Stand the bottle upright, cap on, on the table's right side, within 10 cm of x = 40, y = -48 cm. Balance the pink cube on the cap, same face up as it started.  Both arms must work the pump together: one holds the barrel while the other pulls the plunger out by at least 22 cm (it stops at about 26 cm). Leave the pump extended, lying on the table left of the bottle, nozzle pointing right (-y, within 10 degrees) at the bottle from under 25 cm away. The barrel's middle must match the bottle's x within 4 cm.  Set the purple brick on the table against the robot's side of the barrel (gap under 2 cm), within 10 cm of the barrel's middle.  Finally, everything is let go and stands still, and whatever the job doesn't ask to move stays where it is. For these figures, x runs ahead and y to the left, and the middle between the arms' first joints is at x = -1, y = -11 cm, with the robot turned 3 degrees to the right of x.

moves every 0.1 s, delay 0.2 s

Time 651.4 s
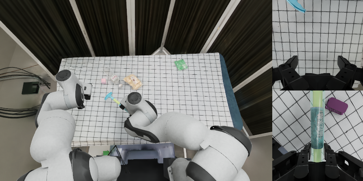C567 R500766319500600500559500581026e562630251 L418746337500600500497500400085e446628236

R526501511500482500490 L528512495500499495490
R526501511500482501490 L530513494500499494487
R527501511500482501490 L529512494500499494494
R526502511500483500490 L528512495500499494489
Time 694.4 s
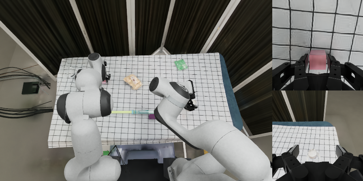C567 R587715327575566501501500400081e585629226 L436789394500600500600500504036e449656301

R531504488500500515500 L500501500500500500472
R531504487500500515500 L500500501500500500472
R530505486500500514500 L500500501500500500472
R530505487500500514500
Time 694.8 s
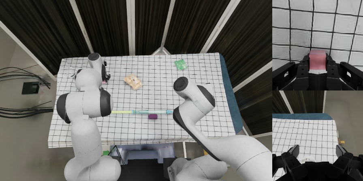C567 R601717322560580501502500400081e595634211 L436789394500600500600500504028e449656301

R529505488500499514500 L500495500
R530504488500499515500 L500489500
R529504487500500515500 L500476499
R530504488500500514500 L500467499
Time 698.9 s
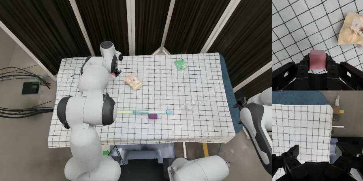C567 R641721307500600500502500400081e608648192 L462766397501600498586498448028e455648292

L547494497499530499490e510503501
L548493496499532499490e510503501
L549492494499533499490e510502501
L551491492499534499490e511503501
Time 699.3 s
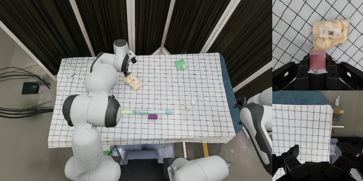C567 R641721307500600500502500400081e608648192 L482763396501600497553496415028e460649293

L551491491500535499490e511503500
L551490488500535499490e511502499
L551489486500535499490e511503499
L551488485499536499490e511503499
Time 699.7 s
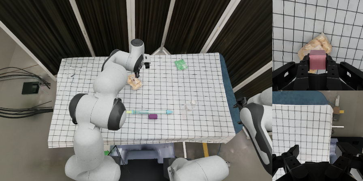C567 R641721307500600500502500400081e608648192 L505759392501600496502496400028e465649292

L551488483500537499490e512503500
L550487481500536499490e512503499
L548486479500536499490e511502498
L547485477500536499490e511503498
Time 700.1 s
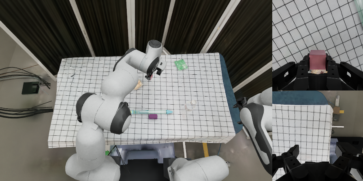C567 R641721307500600500502500400081e608648192 L528754385500600495448496415028e470650291

L546486477500535499490e511503498
L544486475500535500490e511503498
L542485475500535499490e511503498
L540484475500534499490e510502497
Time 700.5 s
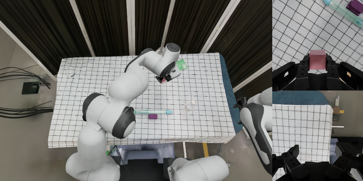C567 R641721307500600500502500400081e608648192 L549747374499600496411497455028e475650289

L536485475500532499490e509502497
L535485474501531499490e509502497
L534485474501530499490e509502497
L530485474500529500490e509502497
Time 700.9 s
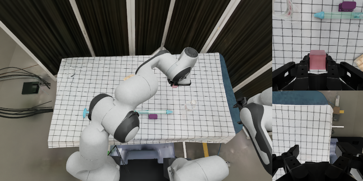C567 R641721307500600500502500400081e608648192 L567741362499600496400499506028e479650287

L528485475500528500490e509502497
L526486477500526499490e507502497
L523487478501524499490e506501497
L520487480501522499490e505501497
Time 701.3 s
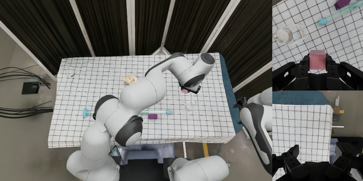C567 R641721307500600500502500400081e608648192 L580734350499600498412500548028e483650285

L519488481501520499490e506502498
L517489483500519500490e506502498
L514491485500517500490e505503499
L512492487500514500490e504502499
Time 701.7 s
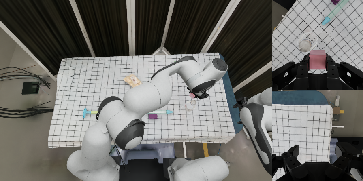C567 R641721307500600500502500400081e608648192 L589729341499600499433500575028e486650283

L509493490501511499490e502501499
L507494493501509500490e502501499
L505495496500506500490e502501500
L503497499e501501501
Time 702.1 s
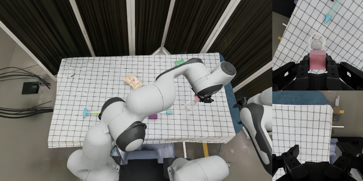C567 R641721307500600500502500400081e608648192 L594726334500600499450500586028e487650282

L502499502e500501502
hold
hold
hold
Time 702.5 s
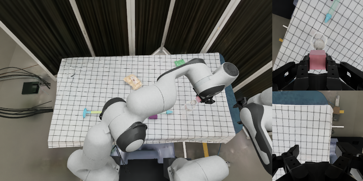C567 R641721307500600500502500400081e608648192 L595725333499600499453500588028e488651281

hold
hold
hold
hold
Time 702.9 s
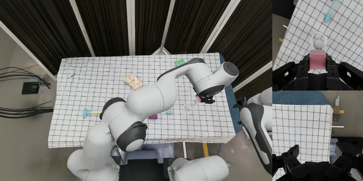C567 R641721307500600500502500400081e608648192 L596725334500600499453500588028e488651282

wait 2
L498502499
L496505499
L496504499
L496503499
L496503498
L496504498
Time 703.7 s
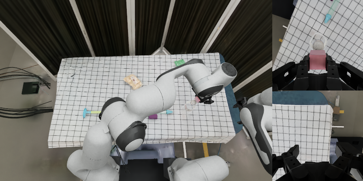C567 R641721307500600500502500400081e608648192 L594726334499600499453500588028e487650282

L496505498
L496504498
L497503498
L497503498
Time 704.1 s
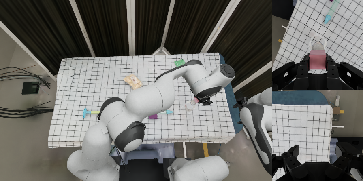C567 R641721307500600500502500400081e608648192 L593728333499600499453500588028e486650281

L496504498
L496504498
L496504499
L497504499
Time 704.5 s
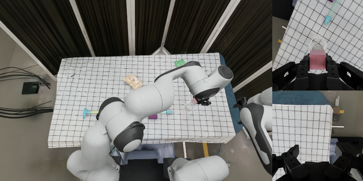C567 R641721307500600500502500400081e608648192 L592730333499600499453500588028e485649281

L497504499
L498504498
L499503499
L499503499
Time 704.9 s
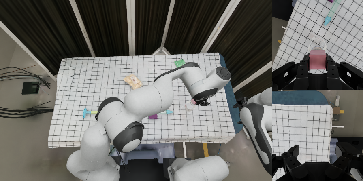C567 R641721307500600500502500400081e608648192 L591732332499600499453500588028e485648281

L499504500
L500505500
L500505500
L500506500
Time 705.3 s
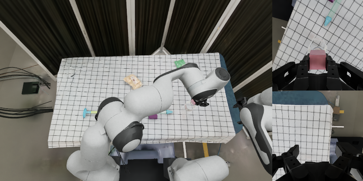C567 R641721307500600500502500400081e608648192 L591733332499600499453500588028e484648281

L500507500
L500509500
L500500500
hold
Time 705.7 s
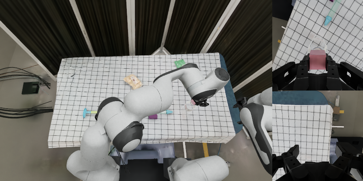C567 R641721307500600500502500400081e608648192 L591733332500600499453500588028e484648281

hold
hold
L500501500500500500528
L500501500500500500528
L500501500500500500528
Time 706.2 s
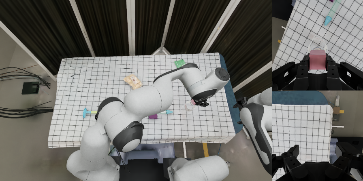C567 R641721307500600500502500400081e608648192 L591733332500600499453500588028e484648281

L500500500500500500521
L500499500500500500512
hold
hold
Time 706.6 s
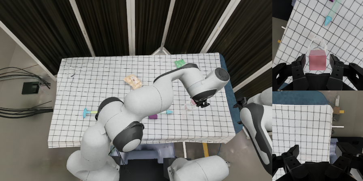C567 R641721307500600500502500400081e608648192 L591734332499600499453500588054e485648281

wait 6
L500494500500500500506
L500488500500500500506
L500476500500500500518
L500468499500500500514
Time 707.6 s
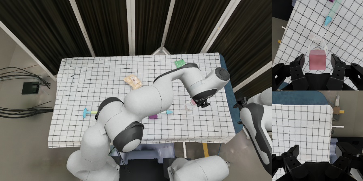C567 R641721307500600500502500400081e608648192 L591732332499600499453500588060e484648281

L500464499500500500521
L500464499500500500512
L500474500499500500509
L500483500
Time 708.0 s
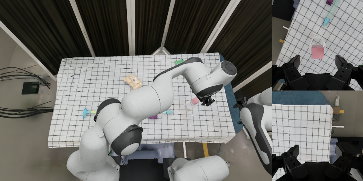C567 R641721307500600500502500400081e608648192 L591718332500600500453500588079e484646278

L500495501
L501500500
L501502500
hold
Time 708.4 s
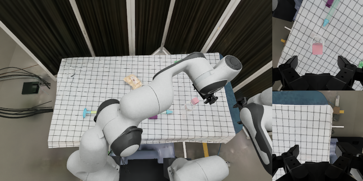C567 R641721307500600500502500400081e608648192 L591712332500600499453501588085e484646278

hold
hold
hold
hold
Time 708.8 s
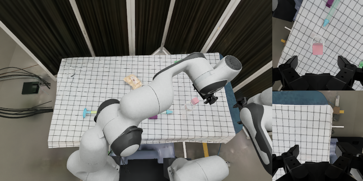C567 R641721307500600500502500400081e608648192 L591712332500600499453501588085e484646278

hold
hold
hold
hold
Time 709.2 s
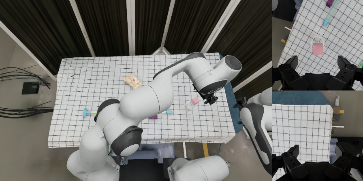C567 R641721307500600500502500400081e608648192 L591712332500600499453501588085e484646278

hold
hold
hold
hold
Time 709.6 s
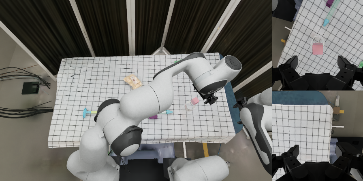C567 R641721307500600500502500400081e608648192 L591712332500600499453501588085e484646278

done
